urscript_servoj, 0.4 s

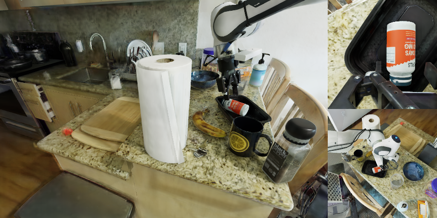R joints 9 21 -9 -96 1 98 -6, 569 -2 70, -32 -3 -95, -7 100 -1, 66. Camera 248 589 388, 69 -50 -52, -60 -80 -3
servoj([0.1517, 0.3638, -0.1657, -1.6729, 0.0231, 1.7160, -0.1051])
rq_move(61)

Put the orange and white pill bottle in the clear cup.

servoj([0.1548, 0.3470, -0.1648, -1.7817, 0.0252, 1.8242, -0.1031])
